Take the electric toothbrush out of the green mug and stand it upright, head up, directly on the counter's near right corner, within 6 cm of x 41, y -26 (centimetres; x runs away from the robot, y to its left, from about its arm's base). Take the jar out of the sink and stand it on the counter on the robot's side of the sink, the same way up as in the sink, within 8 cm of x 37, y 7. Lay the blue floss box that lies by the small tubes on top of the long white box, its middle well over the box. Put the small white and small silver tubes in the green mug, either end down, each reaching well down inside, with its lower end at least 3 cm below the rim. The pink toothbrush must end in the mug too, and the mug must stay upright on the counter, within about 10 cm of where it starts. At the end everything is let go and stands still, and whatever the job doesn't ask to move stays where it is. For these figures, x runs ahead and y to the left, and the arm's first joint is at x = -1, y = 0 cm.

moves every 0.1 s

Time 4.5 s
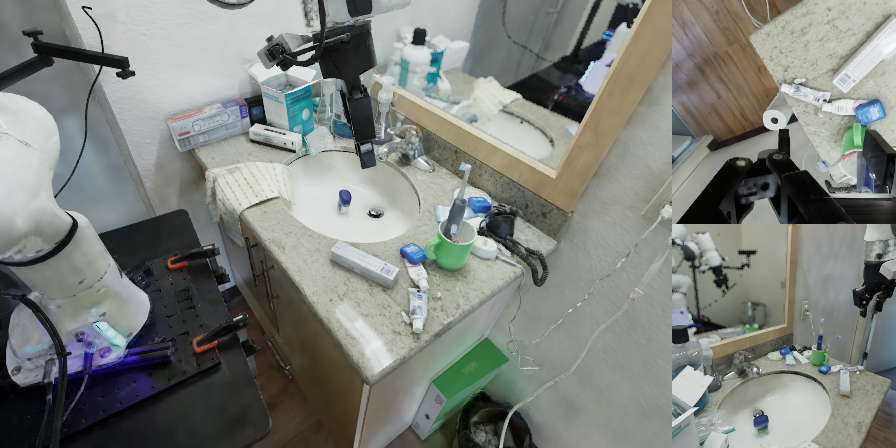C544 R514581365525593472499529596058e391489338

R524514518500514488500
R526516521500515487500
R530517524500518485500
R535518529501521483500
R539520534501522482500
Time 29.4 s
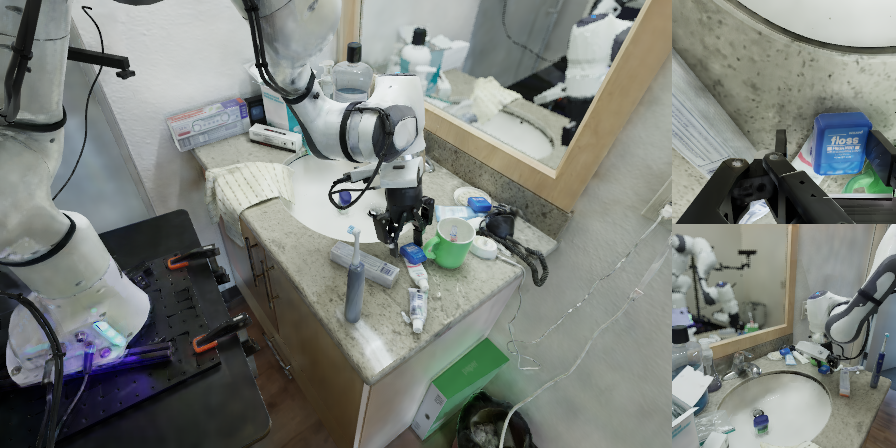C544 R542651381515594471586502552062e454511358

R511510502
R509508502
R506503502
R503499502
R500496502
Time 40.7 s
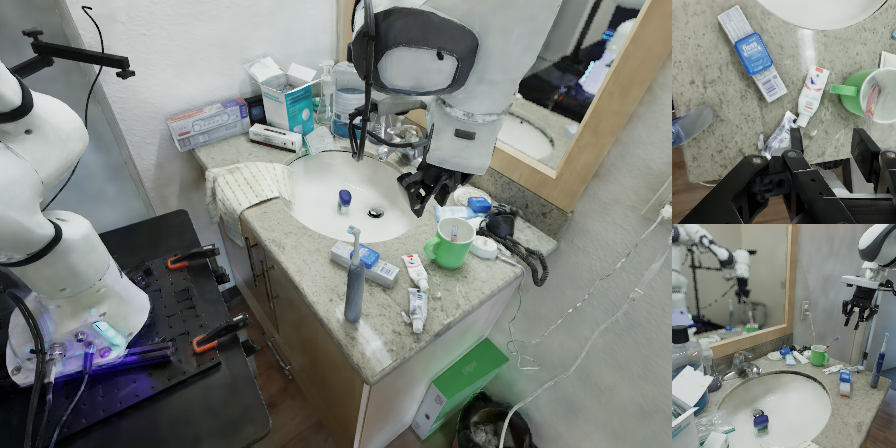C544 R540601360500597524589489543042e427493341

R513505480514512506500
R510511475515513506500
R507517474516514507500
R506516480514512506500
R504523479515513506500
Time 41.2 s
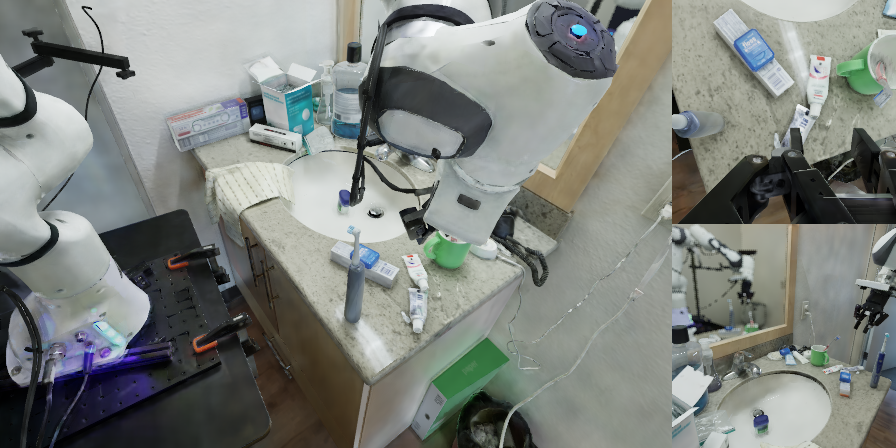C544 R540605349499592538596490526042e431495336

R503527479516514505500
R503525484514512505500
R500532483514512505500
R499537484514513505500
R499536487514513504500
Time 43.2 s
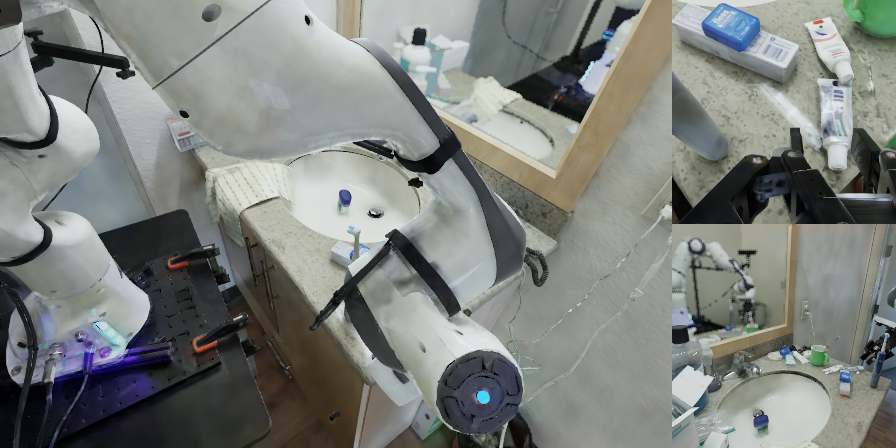C544 R536640339507573568599501488042e450508324

R514512500502504499500
R513509500501503499500
R513508499501503499500
R513507499501503499500
R512507499501503499500
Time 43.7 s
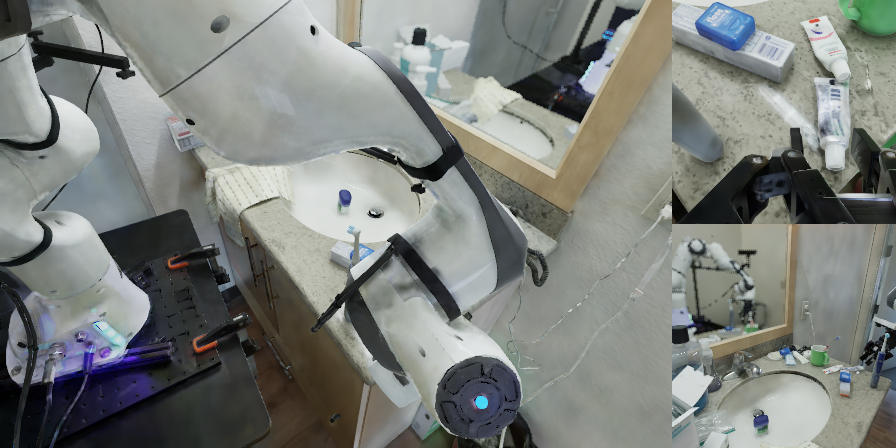C544 R537641339508573568599501487042e451509323

R510507500
R507506500
R504504500
R502501500
hold
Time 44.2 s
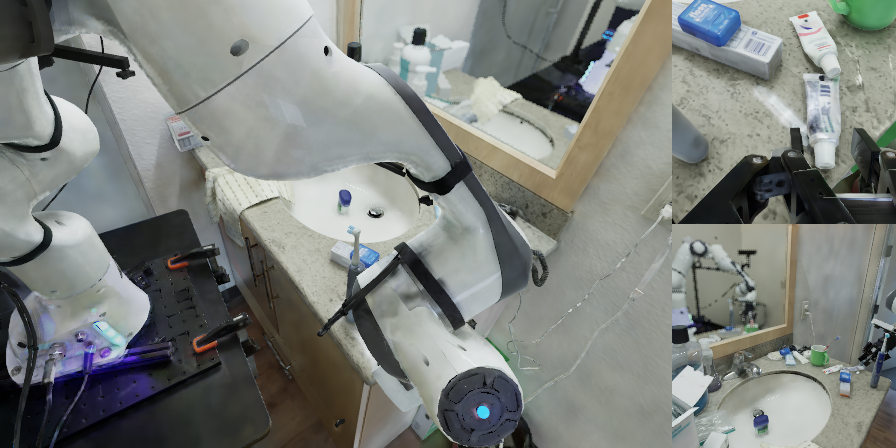C544 R539643339510572568599501485042e453511323

R500498501
R499498501
R498498501
R498498501
R498498501
R498498501
R498498500
R498498500
R498498500
R498498500
R498499500
R498499501
R498499501
R498500501
R498500500
hold
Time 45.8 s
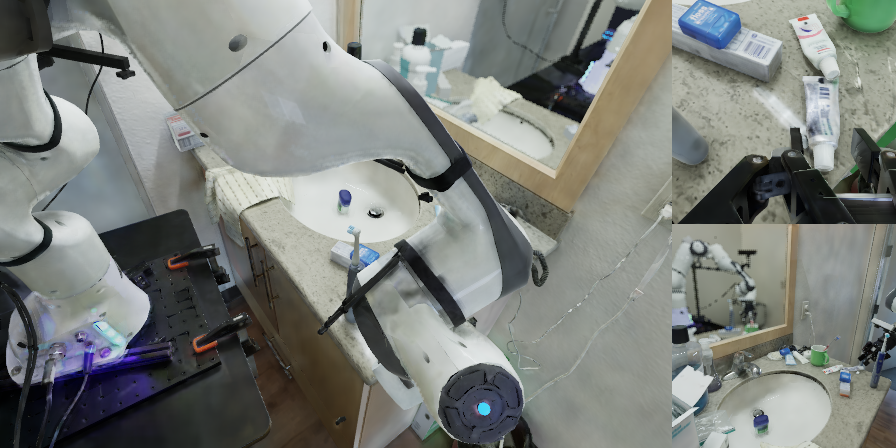C544 R539643339510572568599500485042e453511323

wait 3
R501504499
R502507498
R504513500
R505518502
R506521503
R507522504
R508520503
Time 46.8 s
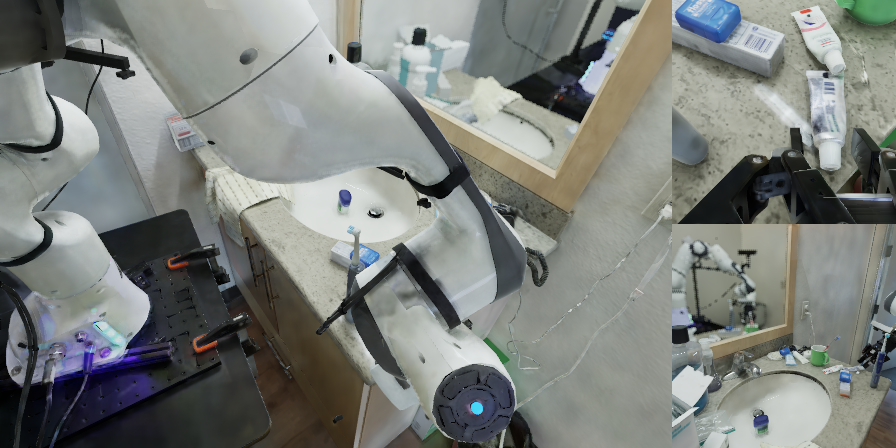C544 R539645339510573568599501485042e454512323

R508518502
R508517502
R509517502
R509517502
R509515502
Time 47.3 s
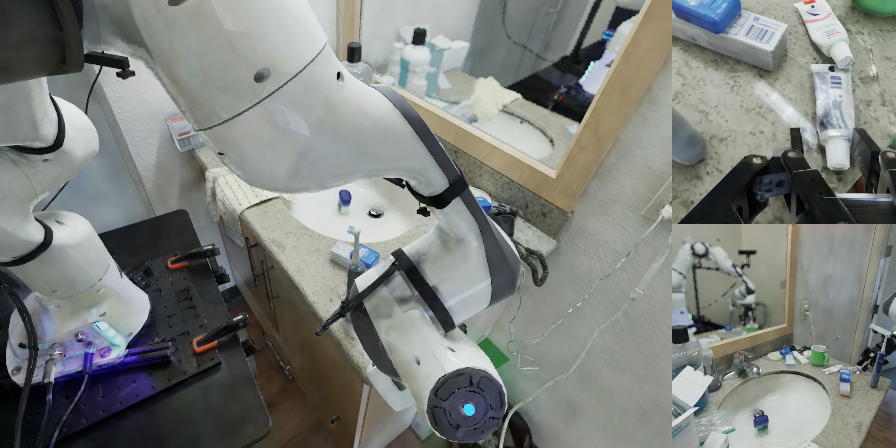C544 R538649340509573568599502485042e455513323

R509512501
R510510501
R510508500
R510508500
R510508501
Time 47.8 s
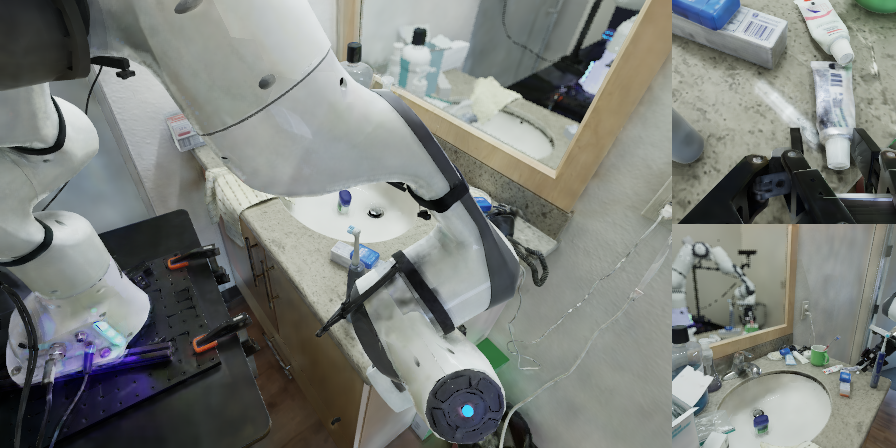C544 R539650340509573568599501485042e456514323

R509508501
R507506501
R504504501
R502500500
hold
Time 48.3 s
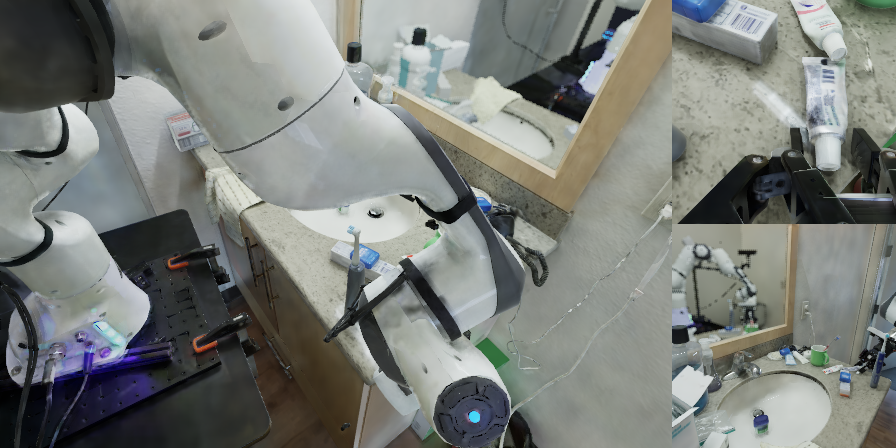C544 R541653341510572568599501485042e458517322

R499497499
R498497499
R498498500
R498498500
R498498500
R498498500
R498498500
R498498500
R498498500
R498498500
R498498500
R498498500
R498498500
R498498500
R498498500
R498499500
hold
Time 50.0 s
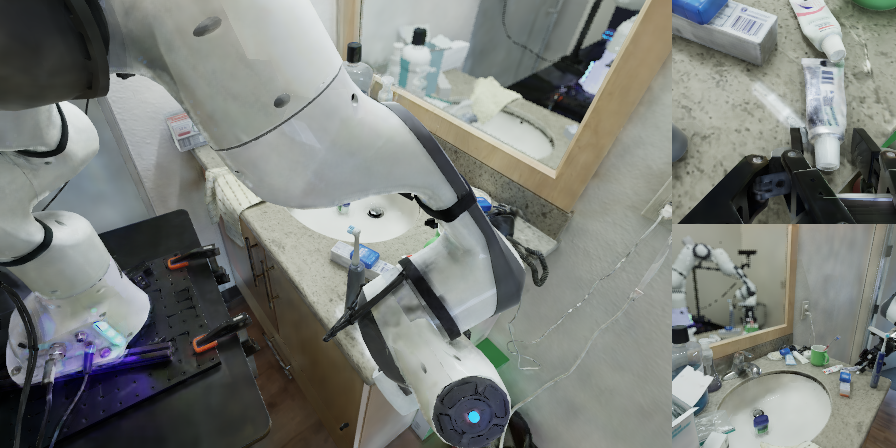C544 R541652340510572568599501485042e458516322

hold
hold
hold
hold
R500500500499500500460
R500500500499500500460
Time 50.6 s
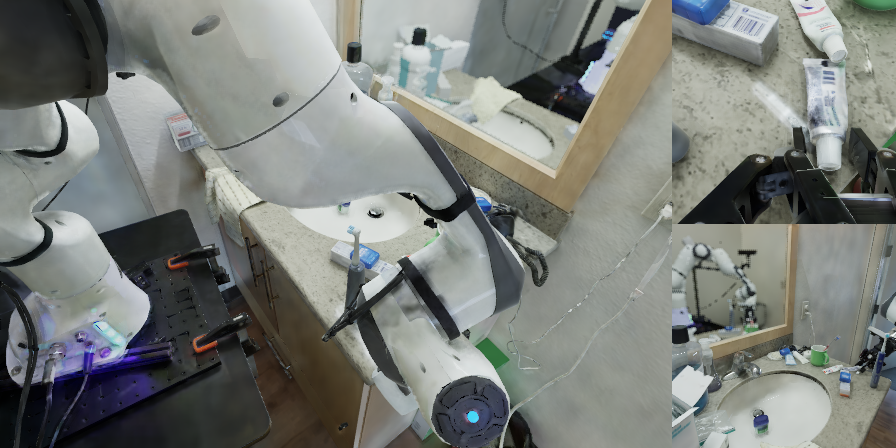C544 R540652340510572568599501485034e458516322

R500500500499500500462
R500500500499500500472
R500501500499500500480
R500501500499500500480
R500501500499500500480
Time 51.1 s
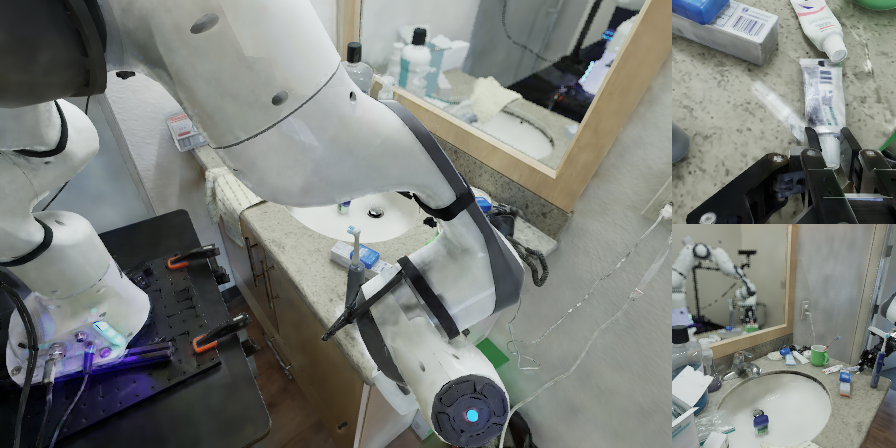C544 R540652340510573568599500485021e457516322

hold
hold
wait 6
R500496494
R499493487
R503485480
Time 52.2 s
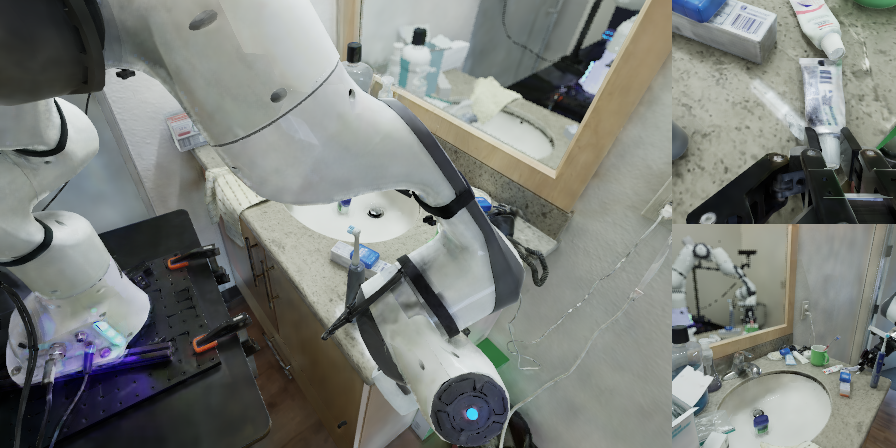C544 R541652339511573567599500484021e457515322

R506478476498499501490
R513474482496498501490
R520471491495497501490
R532468503491495501490
R541466511486494501490
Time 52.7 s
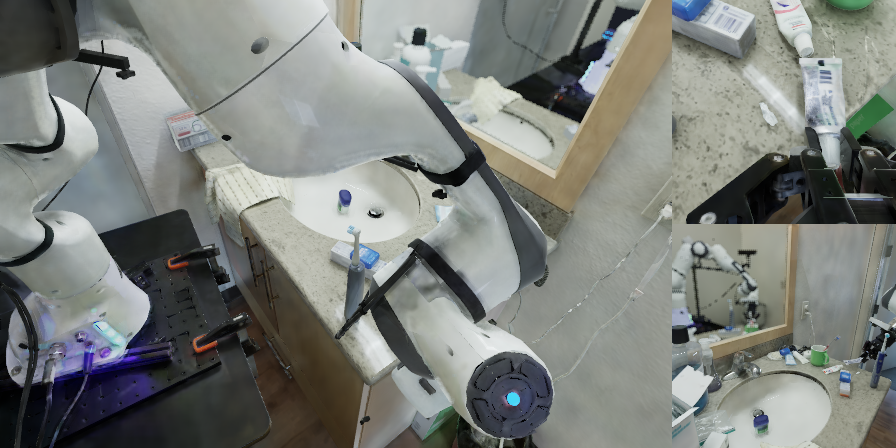C544 R547643335511578561599496487020e455513324

R547465517481493501490
R551465519478493500490
R550466520476494499490
R547469518475494499490
R543471517475494499490
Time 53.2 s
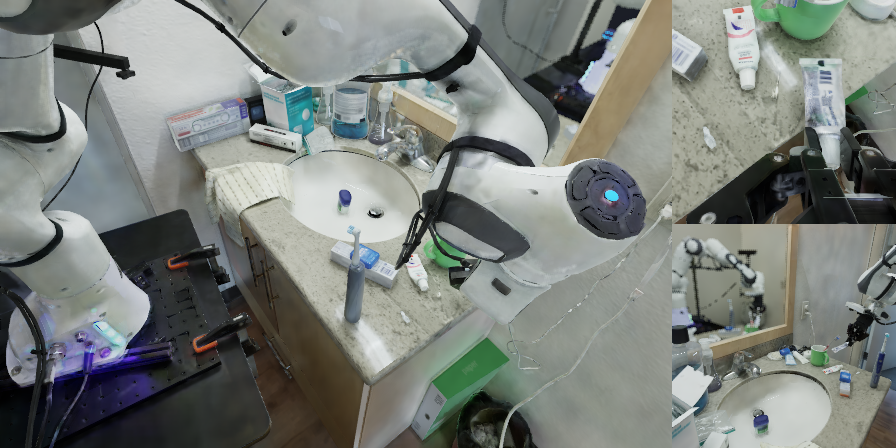C544 R564629344508592538600492499020e455511336

R541472516474494499490
R538473517474495499490
R537473519474495499490
R533474522473495499490
R529475524473495500490
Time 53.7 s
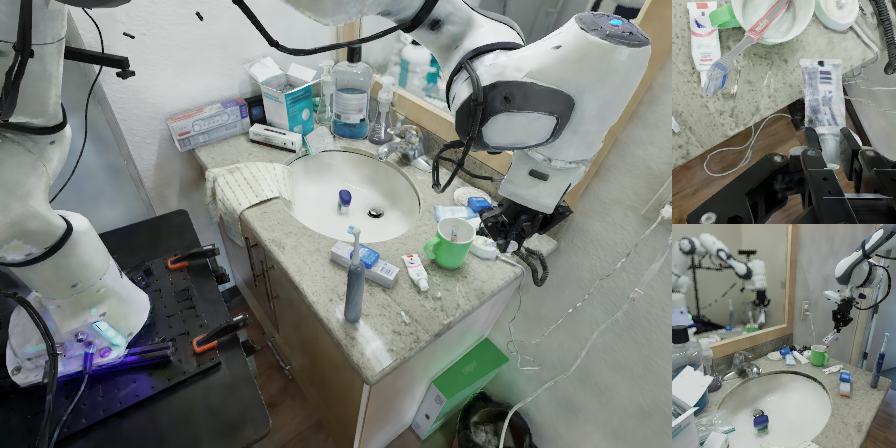C544 R576615356510599508599489511020e455511348

R518475527472495501490
R509475530472495501490
R494482527474496501490
R483488522476497501490
R477494514479498501490
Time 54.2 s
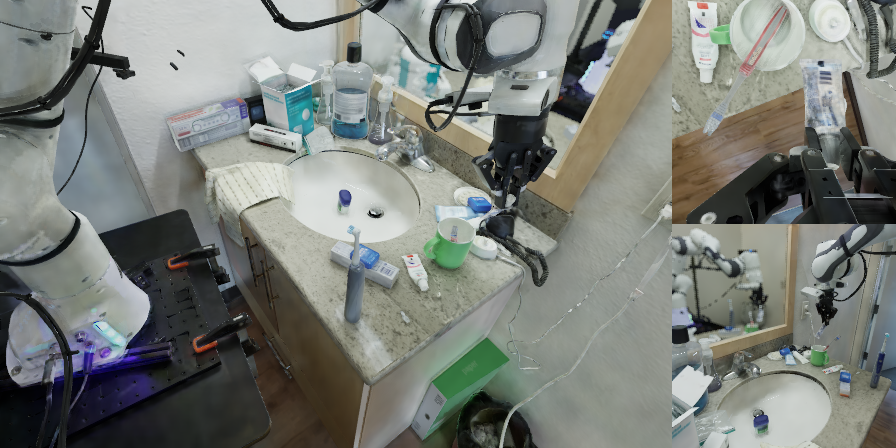C544 R576606371513597479597492522020e453511360

R480496502484500501490
R479502496487501501490
R478506491490501502490
R478508491491501502490
R479508492492501502490
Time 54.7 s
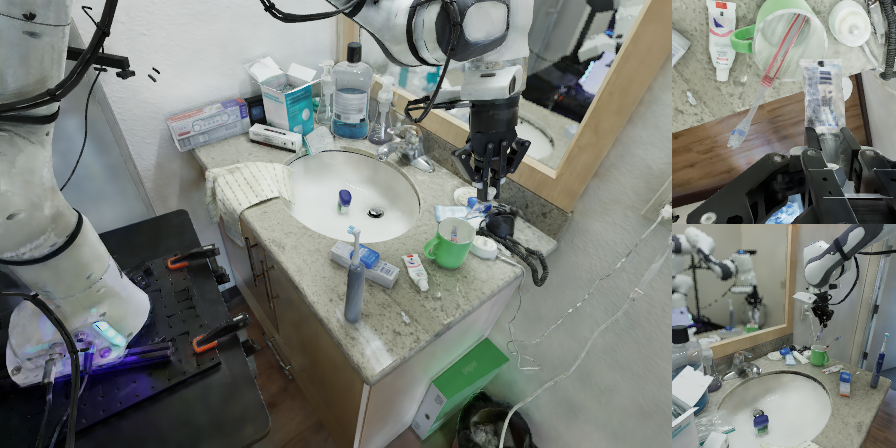C544 R570608376514594468597494525020e450510365

R482507493492501501490
R485505493493501501490
R488505493494501501490
R489504492494501500490
R490504492494500500490
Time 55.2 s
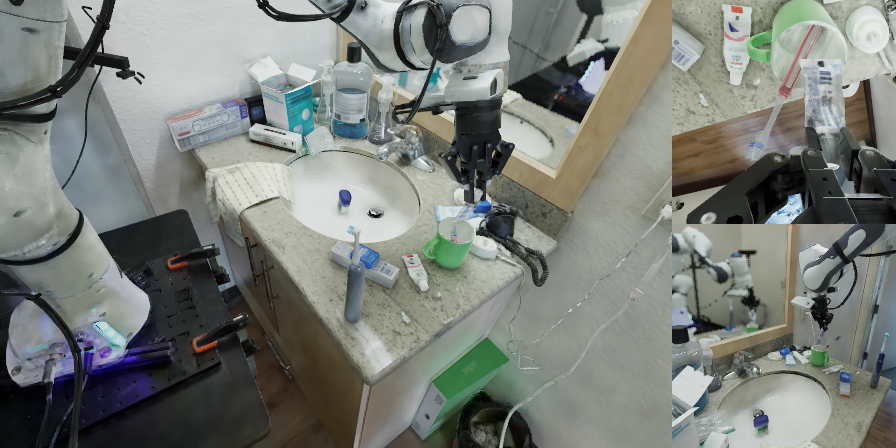C544 R565610377514592463596496526020e448509367

R491503492495500500490
R493502492496501500490
R496500491497501500490
R498499490497501500490
R499499489497501500490
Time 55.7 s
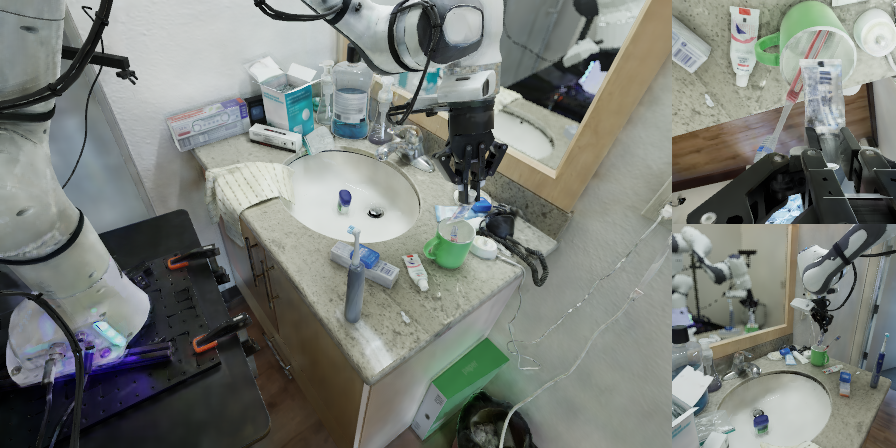C544 R563611378514591462596497526020e447509367

R499499489497501500490
R499500490497501500490
R499500492
R499500495
R499499498
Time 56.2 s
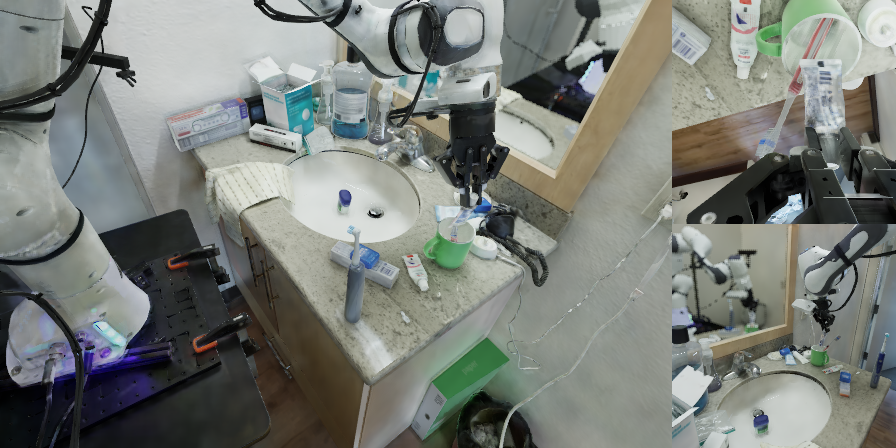C544 R564611375514591460597497526020e447509367

hold
hold
hold
hold
hold
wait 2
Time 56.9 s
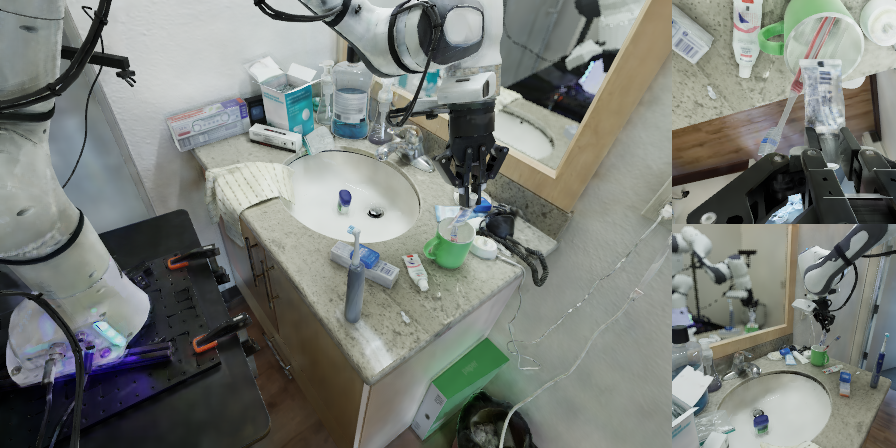C544 R563611375513590459597497526020e447509367

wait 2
R500513504
R500524507
R500532509
R502530508
R505529509
R507526508
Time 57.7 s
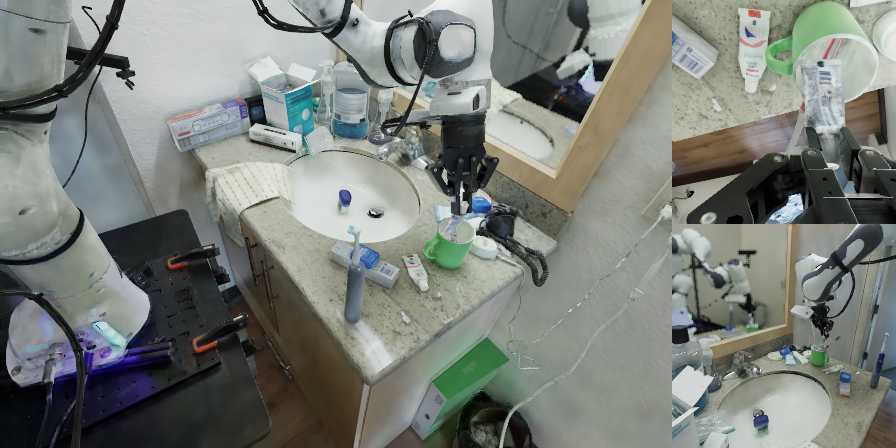C544 R561618377512590458597499525020e448511369

R507524508502500499490
R507523508
R507521508
R507520509
R508519509
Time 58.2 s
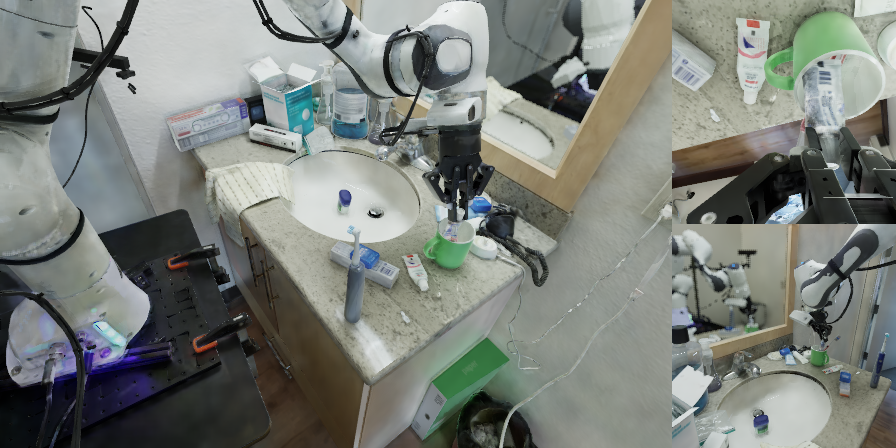C544 R561622377511590458597499525020e450512370

R508519509
R508518509
R508516509
R507513508
R507511508
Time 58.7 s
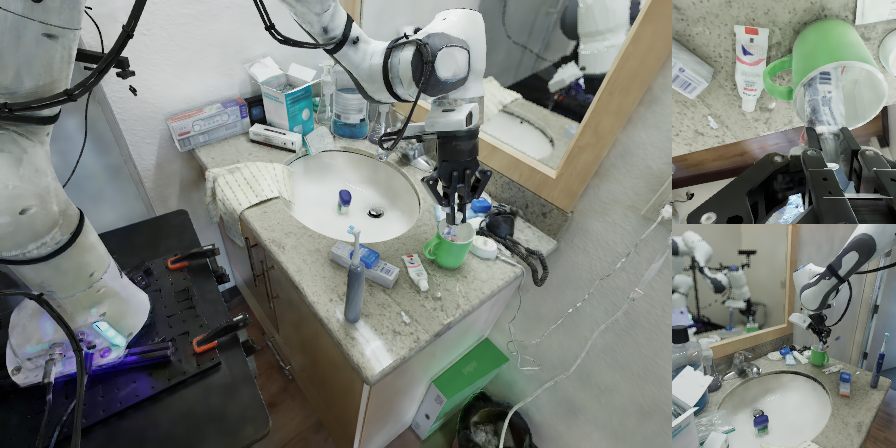C544 R561625378511590458597499525020e451514371

R507510507
R508510507
R508510507
R507509506
R505507504
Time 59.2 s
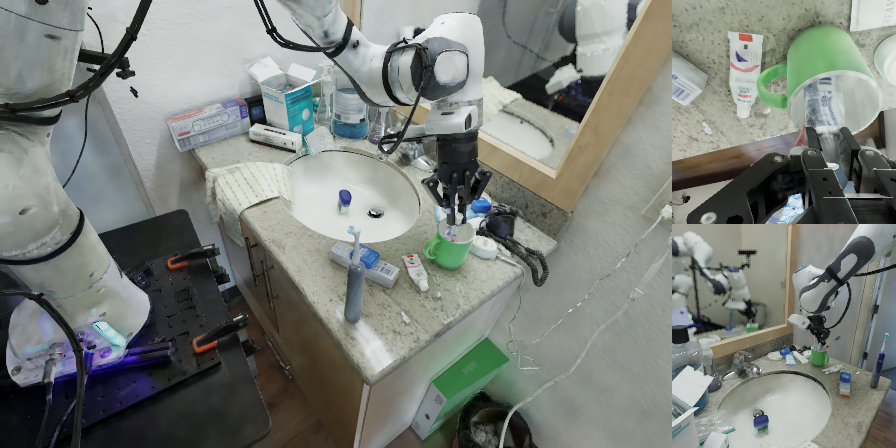C544 R562626379513590458597498525020e451514371

R504504503
R503501501
hold
hold
hold
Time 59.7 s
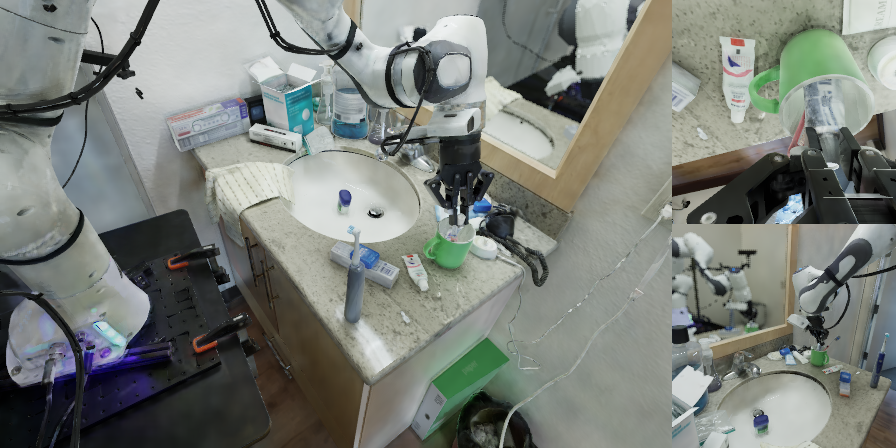C544 R563627380513591460597497524020e452515371

R498499500
R498500500
R498500500
R498499500
R498499499
R498499499
R498499499
R498499499
R498499499
R498499499
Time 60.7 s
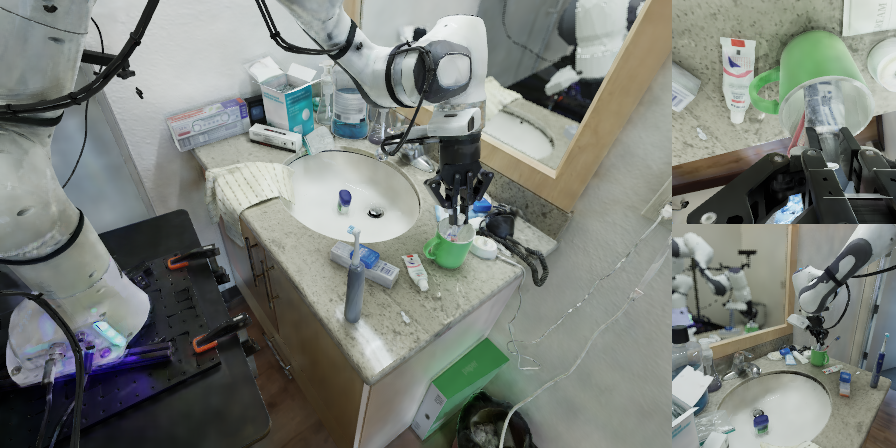C544 R563627380513591460597498525020e452515371

R498499499
R498499499
R498499499500500501514
R498499499500500501513
R498499499500500501513
R499499499500500500506
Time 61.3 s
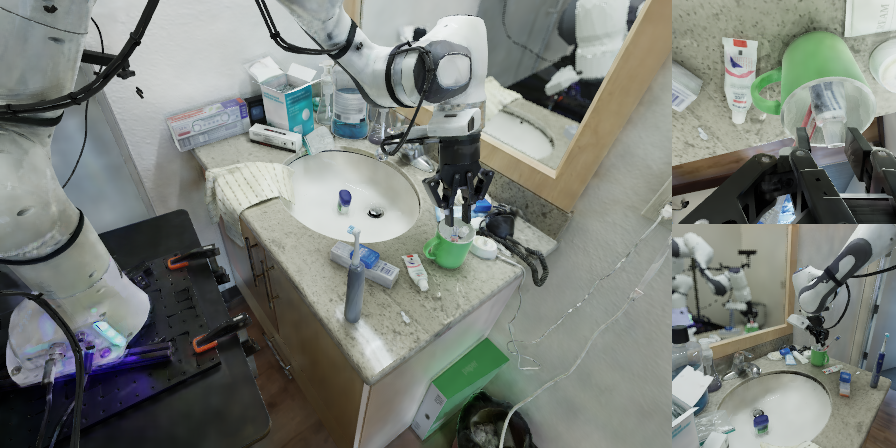C544 R563628380512591460597498525033e452515371

hold
hold
hold
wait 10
R501484503501500500500
R502469505502500501500
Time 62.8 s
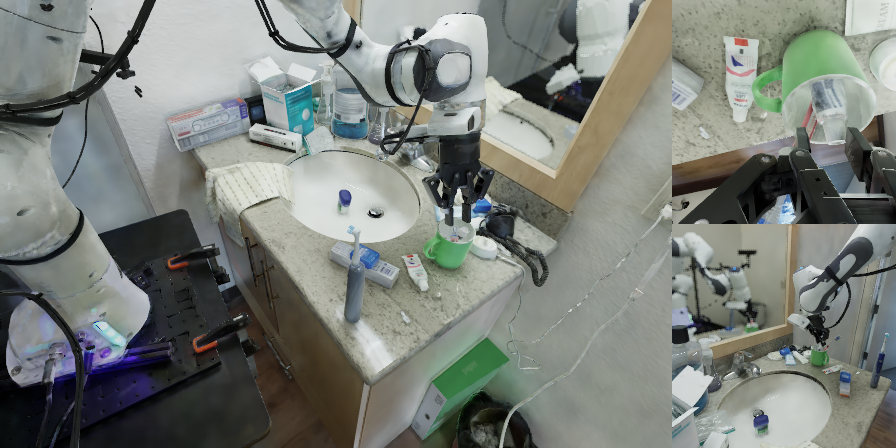C544 R563626380512591460597498525033e452515370

R513466499508500502500
R526468492513501504500
R530478488513501504500
R536493481515501505500
R539505481517500506500
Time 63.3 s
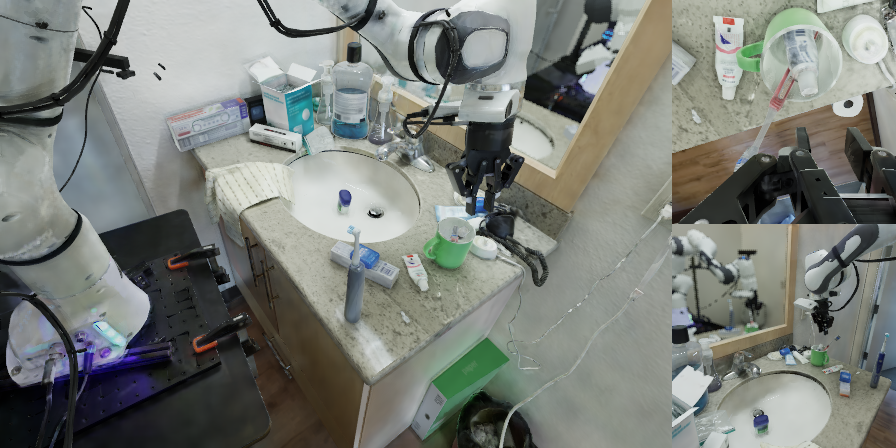C544 R570615374509596475597497524033e453513364

R535511487515500506500
R537518485517500506509
R539523484519500507509
R532520490516500505506
R531524485517500505500
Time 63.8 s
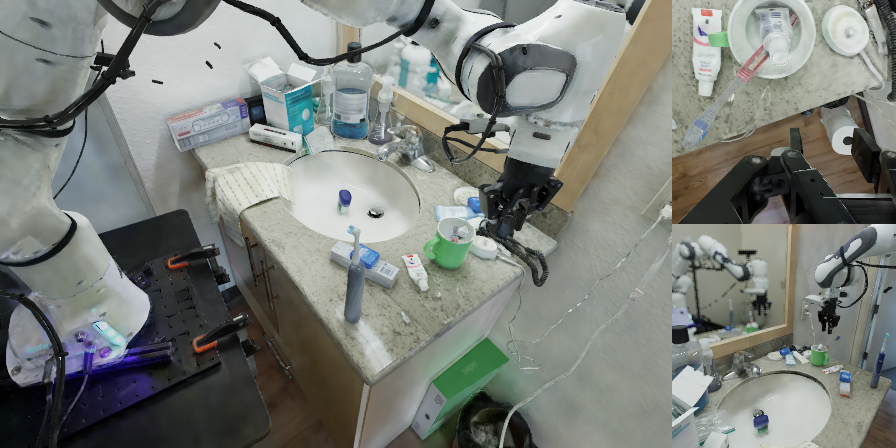C544 R579619366502600496597499523043e462520355

R529527483520500506500
R518532481523500507500
R509535476525501507500
R493534480525501507500
R479531488525501507500
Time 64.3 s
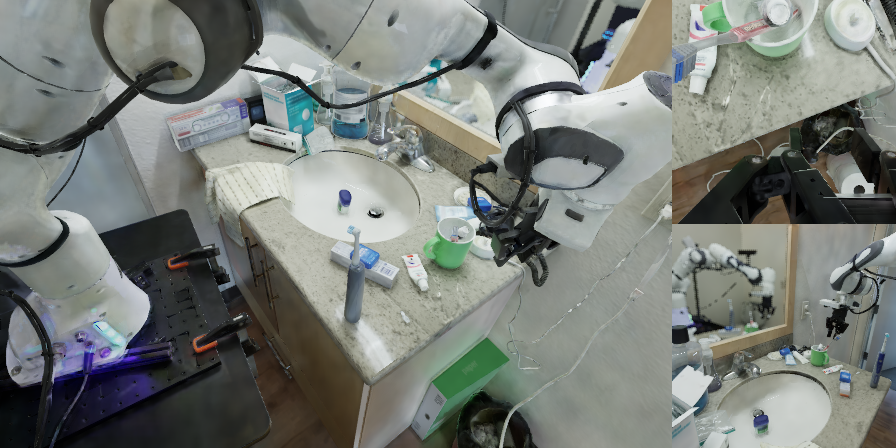C544 R580628357495598521598500522043e469527344

R482521498518501505500
R473516504517501505500
R466513509518500505500
R467510509516500505500
R460508507516501505500
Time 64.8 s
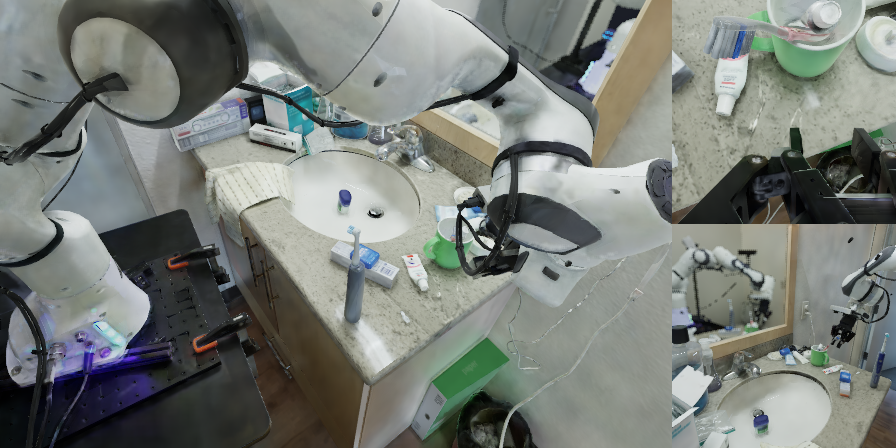C544 R570635356489589545598501522043e468526335

R457506506515501505500
R455505508515501505500
R465503506511501504500
R470505507508501503500
R475506507506501502500
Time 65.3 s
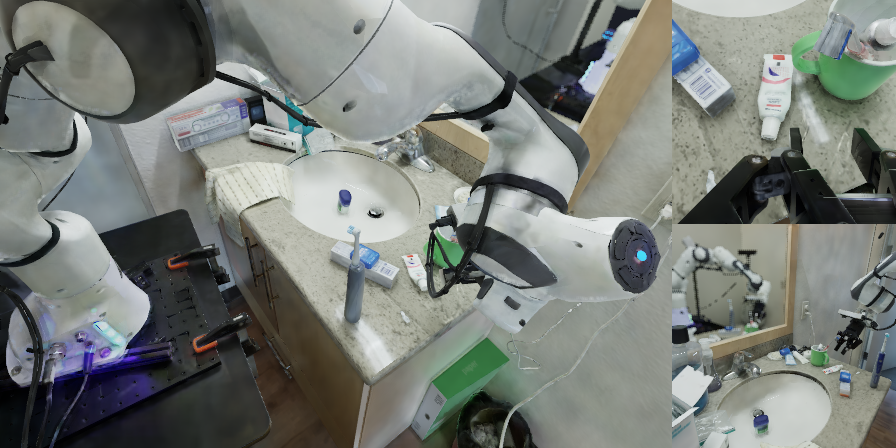C544 R558638358485581557598502522043e465523331

R478507508505501502500
R481508507504502501500
R485507505503502501500
R489507503502502500500
R492506502502502500500
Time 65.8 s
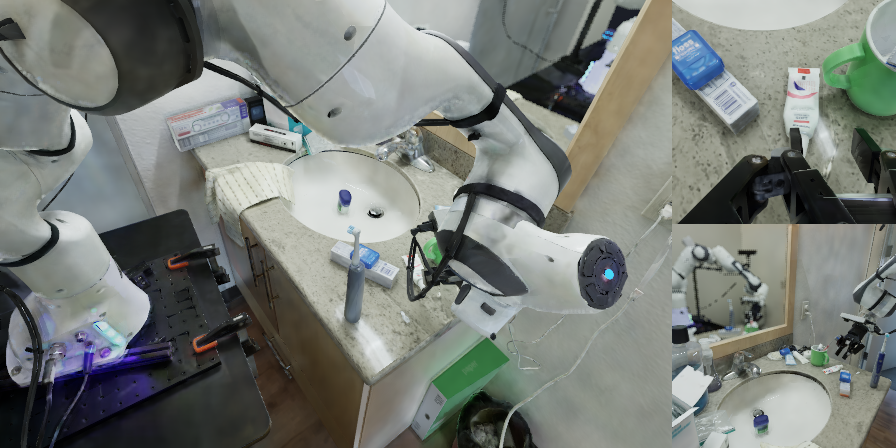C544 R551641360483577561597503523043e464521330

R493506502502502500500
R494507502502503500500
R495506502501503500500
R497505501
R499503500
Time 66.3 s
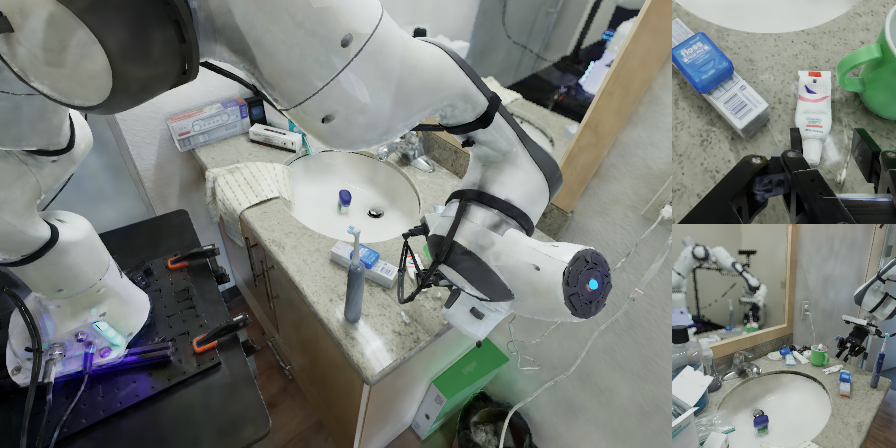C544 R548642361483576563597504523043e463520330

R501502500
R502501500
R503502500
R502502500
hold
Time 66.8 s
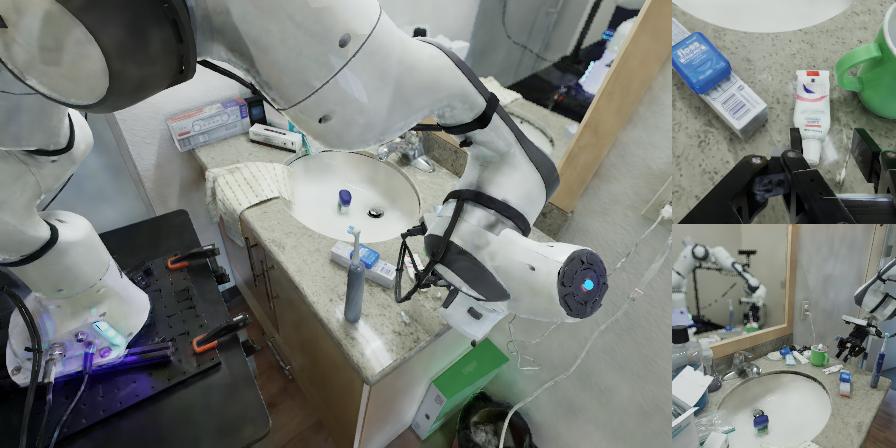C544 R548642361484576563598503521043e463520330

hold
hold
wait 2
R500503504
R500507508
R499514508
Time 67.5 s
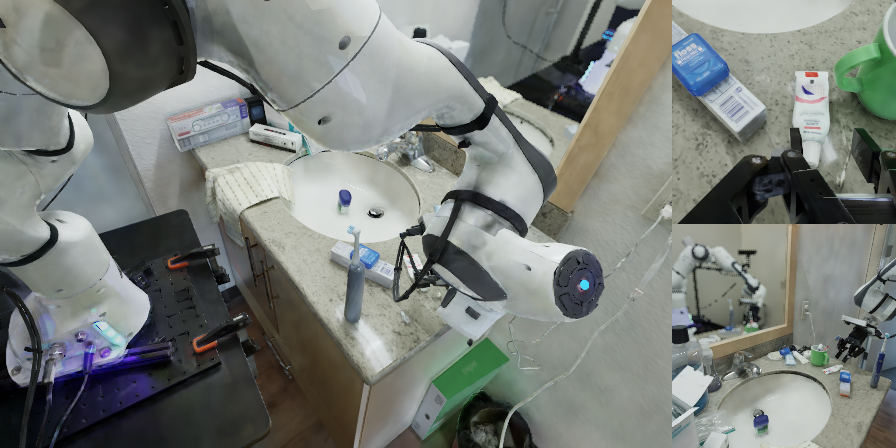C544 R548643362485576563598502520043e463520330

R499518506
R499520504
R500521503
R502518502
R502516502
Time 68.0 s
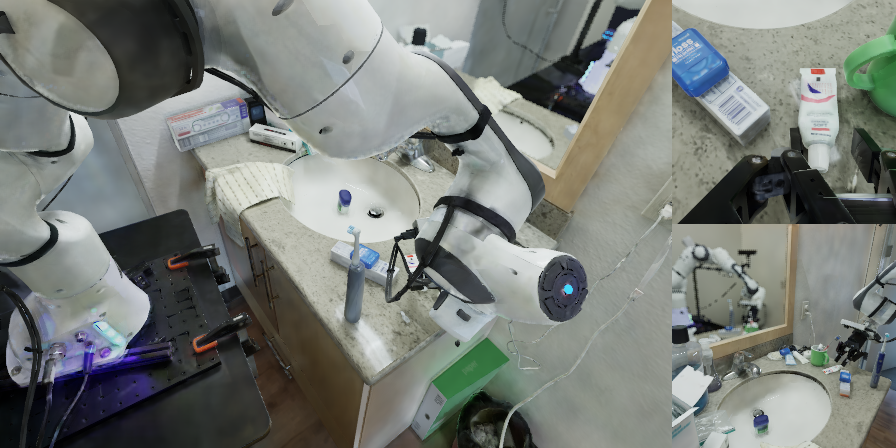C544 R547647363485576563598504519043e464521330

R501516502
R500516502
R499517502
R500515502
R501512502
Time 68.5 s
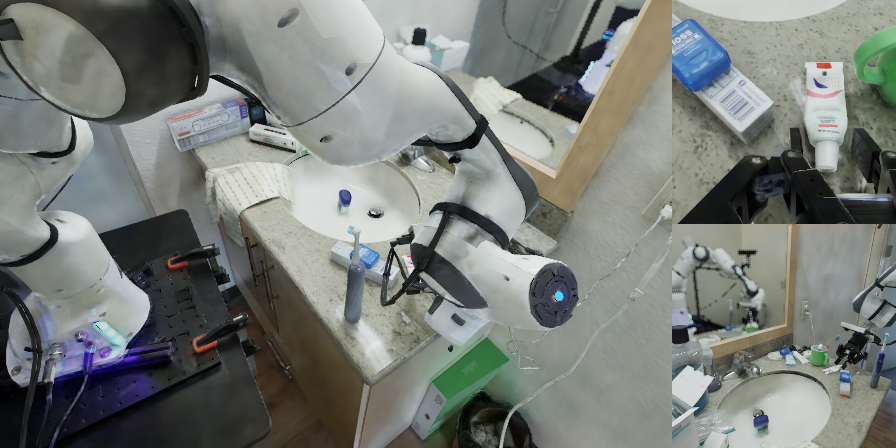C544 R546650363485576563598504519043e464522330

R503510502
R503508502
R504508502
R503508502
R504508502
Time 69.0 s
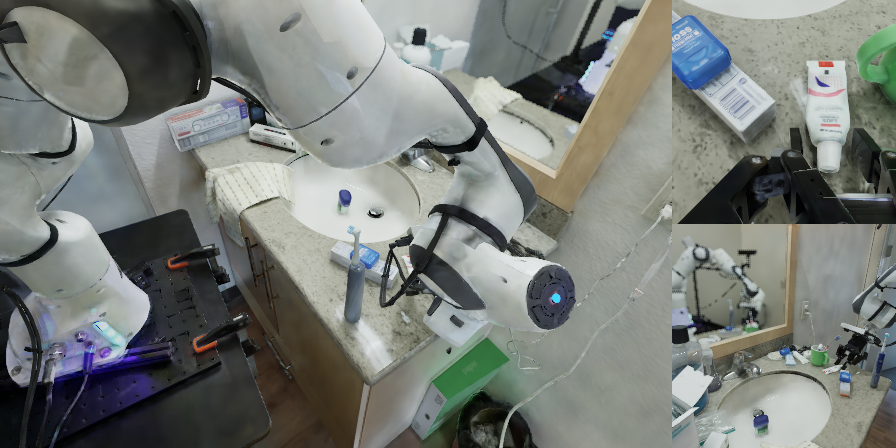C544 R546651363485576563598503520043e465522330

R504506501
R504504501
R504501499
R503500498
R502499498
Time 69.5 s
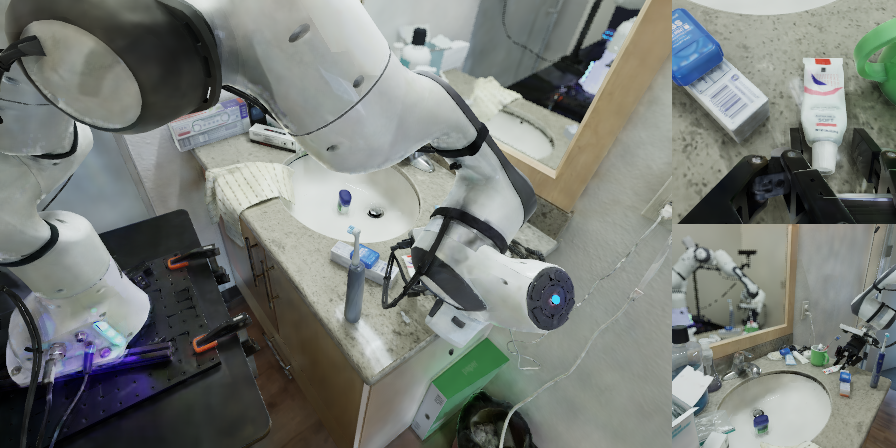C544 R547652364485576563598503520043e466524330

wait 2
R498499500
R498499500
R498499501
R498499501
R498499501
R498499500
R498499500
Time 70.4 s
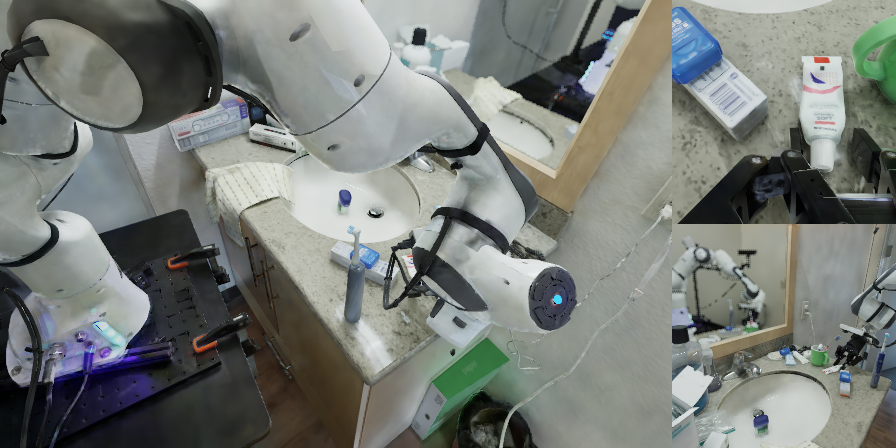C544 R547652363485576563598503520043e466524330

hold
hold
hold
R499499500500500500460
R499499500500500500460
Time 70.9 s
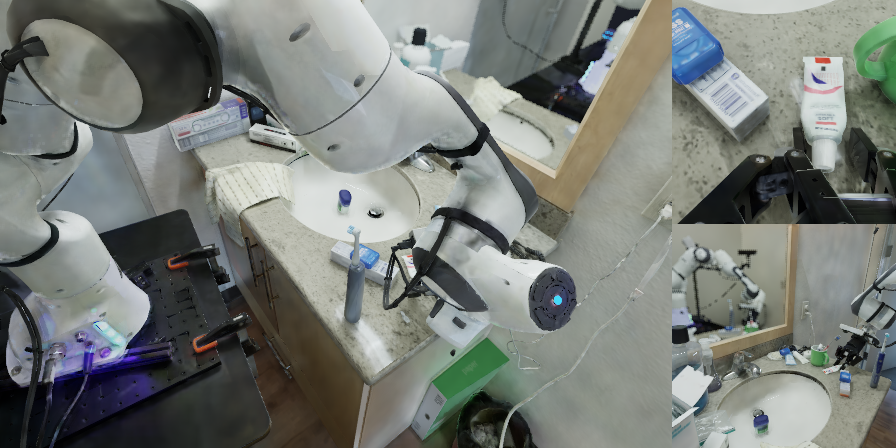C544 R547652363485576563598503521039e466524330

R500499500500500500462
R500499500500500500472
R500499500500500500478
R500499500500500500478
R500499500500500500478
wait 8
R499494492
R498489485
R498484477498499499490
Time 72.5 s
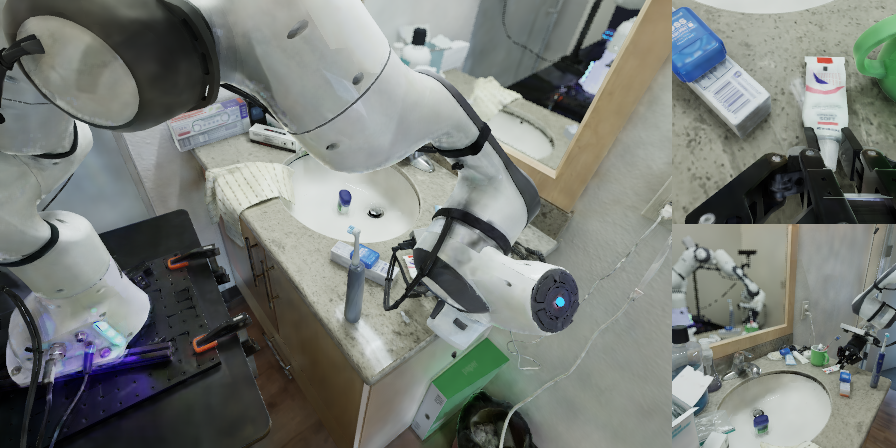C544 R547651362485576563598503520022e465523330

R498481472497499498490
R503476466493497497490
R507474462489495496490
R520471463484493495490
R533469466480493494490
